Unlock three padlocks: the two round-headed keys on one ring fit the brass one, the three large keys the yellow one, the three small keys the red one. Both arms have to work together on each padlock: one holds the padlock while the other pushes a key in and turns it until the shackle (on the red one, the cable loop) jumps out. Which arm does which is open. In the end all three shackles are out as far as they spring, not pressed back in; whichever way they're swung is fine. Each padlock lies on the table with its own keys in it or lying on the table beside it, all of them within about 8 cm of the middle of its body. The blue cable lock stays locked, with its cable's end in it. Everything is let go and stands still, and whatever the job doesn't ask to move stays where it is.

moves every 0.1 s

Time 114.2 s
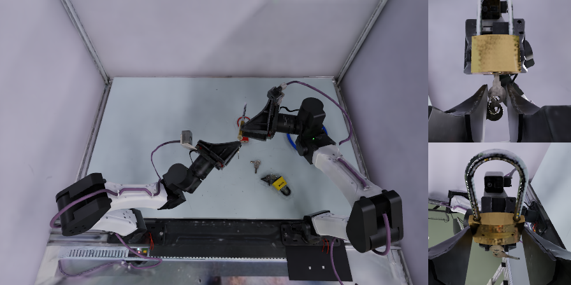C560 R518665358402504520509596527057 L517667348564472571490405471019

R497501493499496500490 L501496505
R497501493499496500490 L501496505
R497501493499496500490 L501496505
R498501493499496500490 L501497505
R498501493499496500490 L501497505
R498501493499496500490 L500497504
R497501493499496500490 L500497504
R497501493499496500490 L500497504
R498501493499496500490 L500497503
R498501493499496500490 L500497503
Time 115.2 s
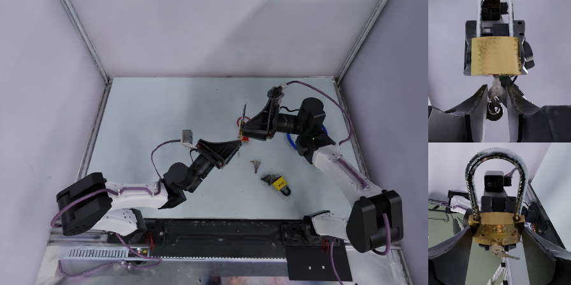C560 R518665358402504520509596527057 L518667349564472572490405471019

R498501493499496500490 L500498503
R498501493499496500490 L500498503
R497501493499496500490 L500498503
R498501493499496500490 L500498502
R498501493499496500490 L500498502
R498501493499496500490 L500498502
R498501493499496500490 L500498502
R498501493499496500490 L500498502
R498501493499496500490 L500498502
R498501493499496500490 L500498503500500495490
R498501493499496500490 L500498504499501491490
R497501493499496500490 L500498504498502488490
R497501492499496500490 L499498503498503486490
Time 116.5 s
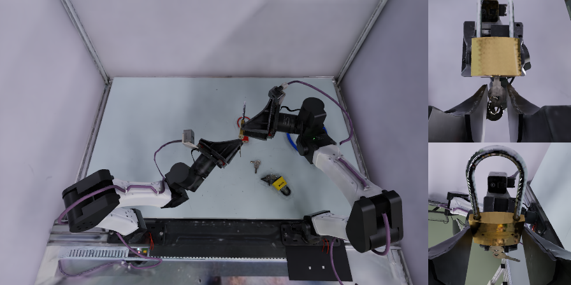C560 R519665359402504522510596527057 L519667350563469571484405472019

R496501491499495500490 L497497501499501494490
R495501490499494500490 L496497500501499501490
R495501489499494500490 L496497499502497508490
R495501489499494500490 L496497499502495512490
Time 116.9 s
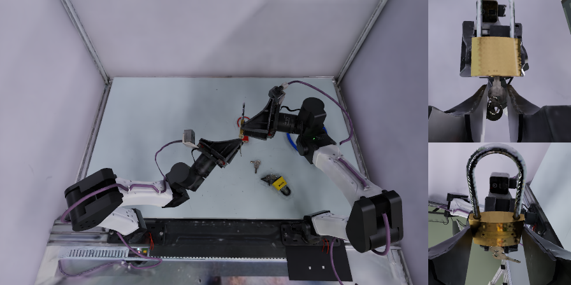C560 R518665359402504521509596527057 L518667350563469571484405473020

R496501489499494500490 L497497500503494514490
R498501495499497500490 L498499500503494515490
R499502496 L498499501503494514490
R499502496 L498499501503494512490
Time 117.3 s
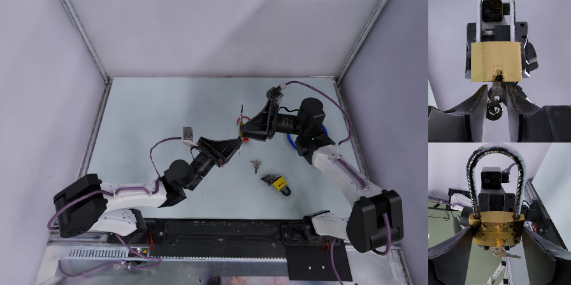C560 R518665358402503519509596528057 L518666350565475572496404471020

R499502496 L498500501503495508490
R499502497 L498500500503496505490
R499502497 L499499501502496503490
R499502497 L498499501502496503490
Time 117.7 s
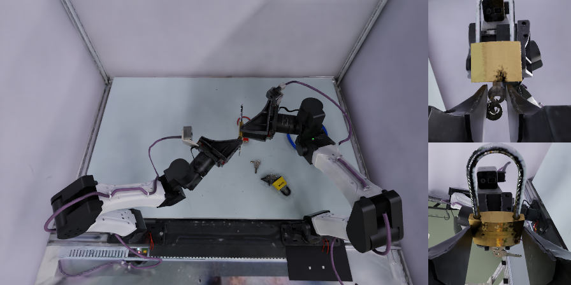C560 R518665358402503519509596528057 L518666350565477573500405469020

R500502497 L498499501501496502490
R499502497 L498499501501497502490
R499502497 L498499501501497502490
R499502498 L498499501501497502490
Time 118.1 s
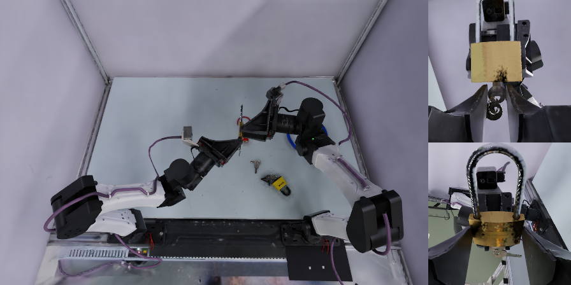C560 R518665357402503519509596528057 L518666350565477573501405469020

R500502498 L498499501501497502490
R499502498 L498499501501497502490
R499502498 L498499501501497501490
R499502498 L498499501501497501490
